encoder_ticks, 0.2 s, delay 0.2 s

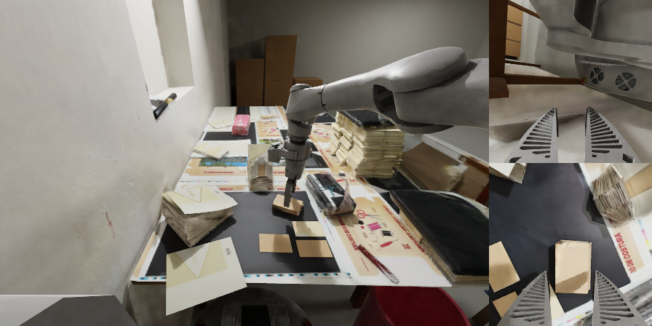R joints 14 -14 -121 -55 54 -56 55, 356 -145 69, 0 0 -100, 90 -43 1, 80. L joints 161 -3 0 -108 80 0 18, -144 245 -164, 76 8 -65, -62 -20 -76, 53. Base. Camera -236 26 576, 86 1 -51, 0 -100 -1
2205,1894,670,1418,2661,1413,2675,80,3875,2017,2046,814,2957,2044,2248,53,0,0,2048

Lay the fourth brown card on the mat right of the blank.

2193,1922,670,1470,2656,1412,2692,82,3875,2017,2046,814,2957,2044,2248,54,0,0,2048
